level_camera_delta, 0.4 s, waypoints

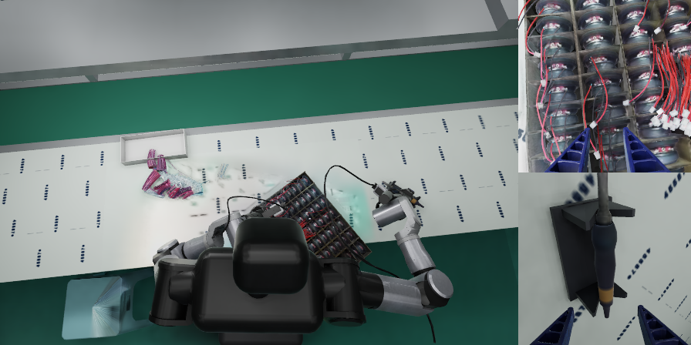R 607 1223 264, 47 81 36, 47 -57 67, 54. L 68 1212 183, 54 79 30, 50 -2 -86, 30. Camera 1337, 0 96 30, 100 0 0

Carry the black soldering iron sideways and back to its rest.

done
